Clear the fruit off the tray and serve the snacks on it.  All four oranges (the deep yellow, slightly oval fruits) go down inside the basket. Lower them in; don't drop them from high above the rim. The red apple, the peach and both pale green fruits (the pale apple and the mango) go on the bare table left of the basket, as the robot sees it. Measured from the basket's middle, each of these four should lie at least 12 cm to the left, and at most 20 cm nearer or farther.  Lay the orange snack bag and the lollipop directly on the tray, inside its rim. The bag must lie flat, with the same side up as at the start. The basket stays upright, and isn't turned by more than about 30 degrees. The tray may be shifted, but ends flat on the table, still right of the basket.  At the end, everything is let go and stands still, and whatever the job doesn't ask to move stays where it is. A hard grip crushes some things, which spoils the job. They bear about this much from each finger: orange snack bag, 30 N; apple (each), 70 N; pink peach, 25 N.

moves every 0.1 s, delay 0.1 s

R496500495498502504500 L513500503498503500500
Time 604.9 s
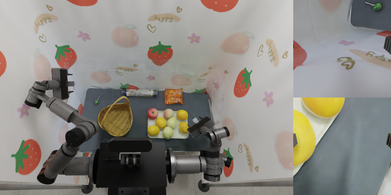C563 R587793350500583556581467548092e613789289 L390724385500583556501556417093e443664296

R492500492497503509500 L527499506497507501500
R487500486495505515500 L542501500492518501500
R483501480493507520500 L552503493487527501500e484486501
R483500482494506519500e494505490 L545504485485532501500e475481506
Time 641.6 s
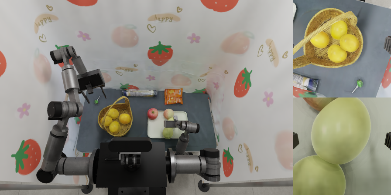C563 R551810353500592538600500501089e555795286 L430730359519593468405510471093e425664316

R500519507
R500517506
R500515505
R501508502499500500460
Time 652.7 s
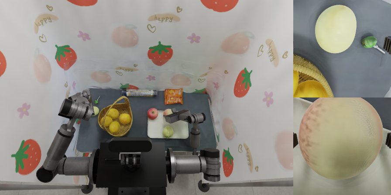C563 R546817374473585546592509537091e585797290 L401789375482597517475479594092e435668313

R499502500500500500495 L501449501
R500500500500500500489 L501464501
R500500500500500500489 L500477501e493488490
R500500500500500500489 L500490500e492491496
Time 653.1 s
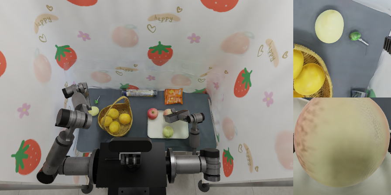C563 R546818374473585545592509537080e585798289 L401773376482597518475478594092e437662304

R500500500500500500489 L500497501
R500500500500500500489
R500500500500500500489
R500500500500500500495
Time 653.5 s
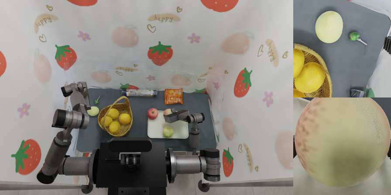C563 R546818374473585545592509537074e585798290 L401771376482597518475477594092e435661303

R500500500500500500495
R501488499500500500495 L502488500499493498500
R502476497500500500505 L505476499497486496500
R501463496 L511462500495479493500
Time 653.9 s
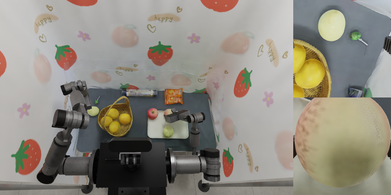C563 R547815373474585545592509537074e584797293 L403768375483597515467480592092e435661304

R502454495 L516452500494472491500
R493452497500499503500 L522450500493469490500
R483453499500499506500 L529451499492468489500e479498517
R467457502499498511500 L535456499492468489500
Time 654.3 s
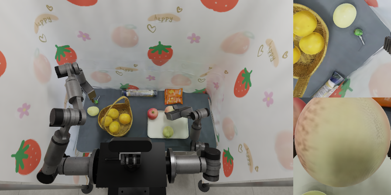C563 R545796371471585544592512538074e580791307 L411747375494600500428495570092e431661308

R455460505498497515500 L539459499491468489500
R450463505498496516500 L546465499492469489500
R448465505498496516500 L549471500493470490500
R448465505498497516500 L552476500493472490500
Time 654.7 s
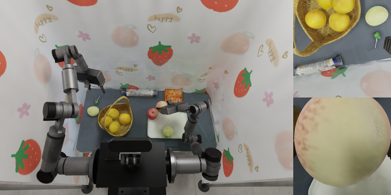C563 R526779372451578540585533540074e567783318 L430730375513599490404516525092e423661314

R448465505498497516500 L554480500493473490500
R448466505498496516500 L550483500494476491500
R447466504498496517500 L545486500495479493500
R448465504498497517500 L532490500497486495500
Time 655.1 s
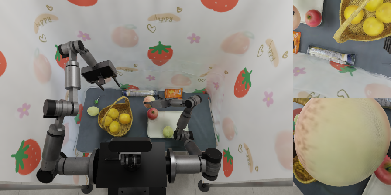C563 R503765375432565534573554542074e553777320 L452721376531594490406529482092e422662317

R448465504497497516500 L520494500498492497500
R448465505497497516500 L509498500499496499500
R448465504498496516500 L502499500
R453469503498496515500
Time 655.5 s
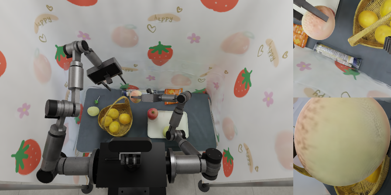C563 R481750377416547528555572542074e540772318 L459719376536593491410533471092e424663316

R457471503498497514500
R470479502498498510500
R482486501499499506500
R492494501e502501502
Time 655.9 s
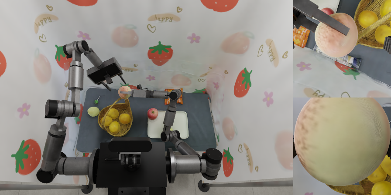C563 R465740378409533524540582542074e533768316 L459719376536593491410533471092e424663316

R498498500e505503503
hold
hold
hold
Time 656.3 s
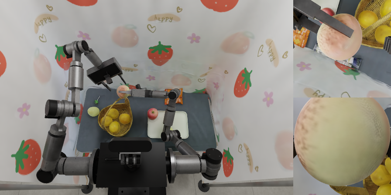C563 R464739378408531524539582542074e533769316 L459719376536593491410533471092e424663316

L502510503
L505519505
L506522505
L507524505
L507522502
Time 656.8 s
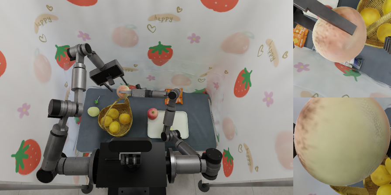C563 R464739378408531524538582542074e533769316 L462728378536593491410532471092e427665317

L506518500
L506517499
L507517498
L506515498
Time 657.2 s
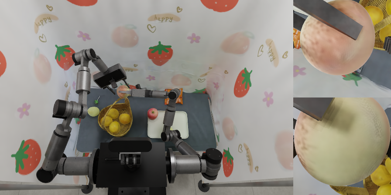C563 R464739378408531524538582542074e533769316 L464735378536593491410532471092e430667316

L505512499
L503506500500500500495
L501502500500500500495
L500500500500500500489
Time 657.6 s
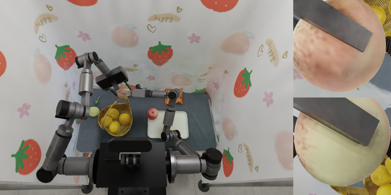C563 R464739378408531524538582542074e533769316 L466739378536593491410532471089e432668316

L500500500500500500489
L500500500500500500489
L500500500500500500489
L500500500500500500489
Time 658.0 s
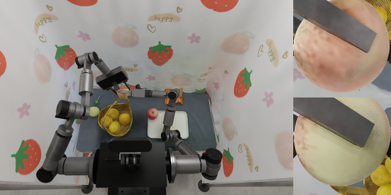C563 R463739378408531524538582542074e533769316 L466739378536593491410533471074e432668315

L500500500500500500489
L500500500500500500489
L500500500500500500489
L500500500500500500495
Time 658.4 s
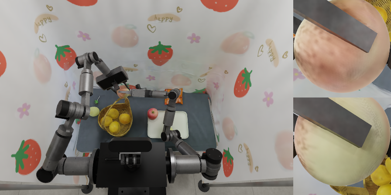C563 R463739378408531524538582542074e533769316 L466739378536593491410533471071e432668315

L500500500500500500495
L500500500500500500495
L500500500500500500505
hold
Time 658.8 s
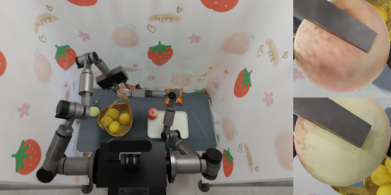C563 R463739378408531524538582542074e533769316 L466739378536593491410533471071e432668316

hold
R500500500500500500518
R500500500500500500518
R500500500500500500510
hold
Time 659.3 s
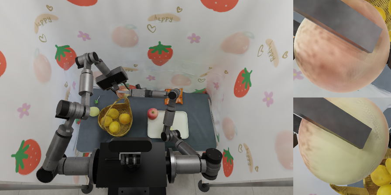C563 R463738378408531524538582542091e534769316 L465739378536593491410532471071e432668316

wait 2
R511497497 L487498503
R522493494 L474497506
R537494491500502497500 L459490503500505501500
R549497488500503494500 L447483498500510503500
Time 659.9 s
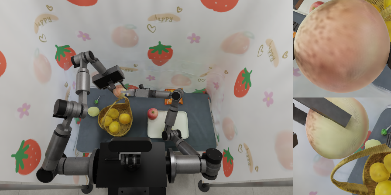C563 R471736376408531524539582542091e536769318 L458738379536593490409532473071e429667317

R546519489501507486500 L442489491500520505500
R541540491501511479500 L439498485499529508500
R535550492500512476500 L438501484499530509500
R531553493500513474500 L439502484500531508500
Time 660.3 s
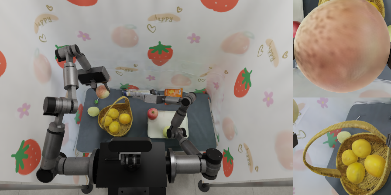C563 R489747372422552535562569536091e543771321 L432735374521596480403523507071e420665320

R529554494500513474500 L440509482500532509500
R529554494500513474500 L442516482500532510500
R530554493500513474500 L451529482500532509500
R530553493501513474500 L458540482500531509500
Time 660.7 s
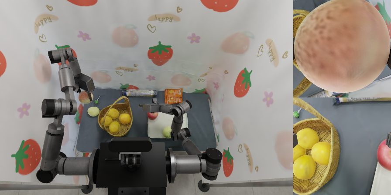C563 R502771369457576548590538521091e550777319 L407741366497597475417511555071e422663317

R528549493501512476500 L470549483500527508500
R525544494500511479500 L481555486500524507500
R517530496500508486500 L487558486500522506500
R511518497500504491500 L490559487500521506500
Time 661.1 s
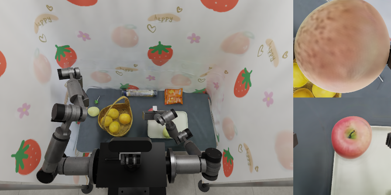C563 R513790366492585553600506504091e554783316 L395763360477595481445503584071e432664312

R505509499500502495500 L491560488500518505500
R501502500 L493560489500516505500
L496555492500511503500
L497550496500506502500e496517522
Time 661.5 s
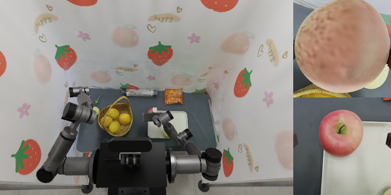C563 R515794366499585553600500501091e555784315 L392789354466593489469500595071e438671313

L498547498499503501500e492519526
L499546499
L500535499
L500523498
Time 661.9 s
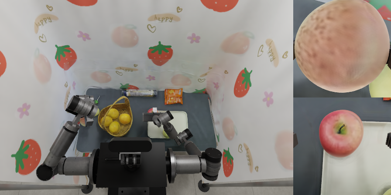C563 R515794366499585553600500501091e555784315 L391809353464593490473500596071e437679322

L500517499
L500515499e492506510
L499508500e492501507
L499502499
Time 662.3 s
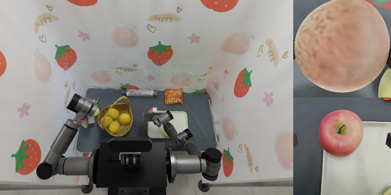C563 R515794366499585553600500501091e555784315 L391816353464593490473500596071e435683326

hold
hold
R500511502 L500500500500500500522
R500521504 L500500500500500500522
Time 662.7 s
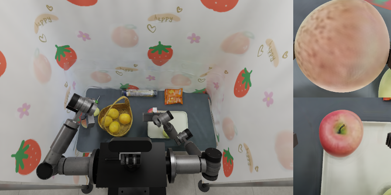C563 R515795366499585553600500501091e556784314 L391816354464593490473500596075e435683327

R500527505 L500500500500500500512
R500530506
R500527507 L504488501
R500521508 L509477503e499483489
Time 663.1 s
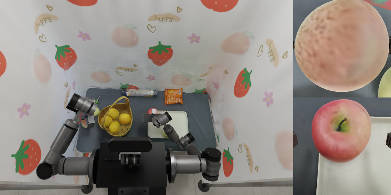C563 R515806369500585553600500501091e560789309 L391815353464593490473500596092e435682326

R500518509 L513461505e500474481
R500518510 L516449505
R500515509 L514443504
R501513508 L510441502
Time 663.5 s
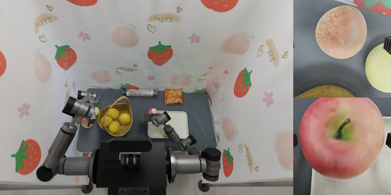C563 R515814373500585553600500501091e563791306 L397797355464593489473501596092e436672317

R500508504500500500460 L508445502
R500502501500500500460 L507449502
R500500500500500500460 L505464501e492483484
R500500500500500500460 L503478500e491487491
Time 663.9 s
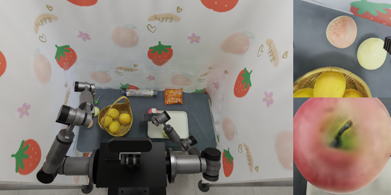C563 R515817374500585553600500501078e564792305 L401775356464593490473500596092e437663306

R500499500500500500460 L501490500
R500500500500500500460 L500498500
hold
hold
